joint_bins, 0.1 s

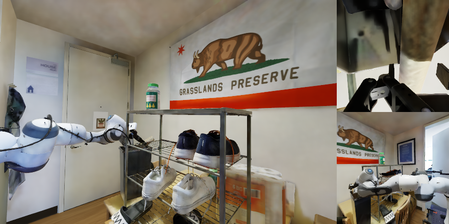R joints 61 74 -67 -51 47 149 34, 834 456 377, 80 6 -59, 8 98 20, 67. Camera 257 -506 601, 66 75 3, 75 -66 2

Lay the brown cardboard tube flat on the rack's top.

128 128 128 128 128 128 129 76
